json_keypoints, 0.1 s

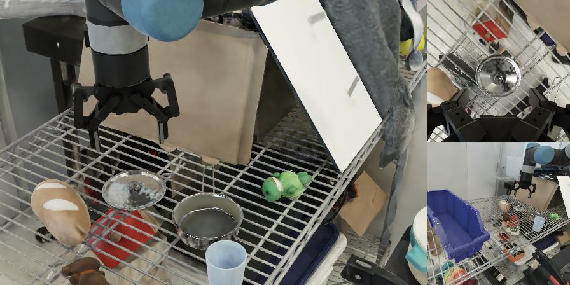R 727 -125 93, -1 0 -100, -66 -75 1, 85. Camera 210 364 558, 50 -67 -55, -80 -60 0
{"arm": {"points": [728.1, -124.5, 212.7, 761.4, -85.4, 92.2, 692.5, -164.5, 93.2]}}

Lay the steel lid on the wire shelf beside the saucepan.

{"arm": {"points": [728.7, -124.2, 216.9, 762.5, -85.3, 96.6, 693.8, -164.3, 97.3]}}
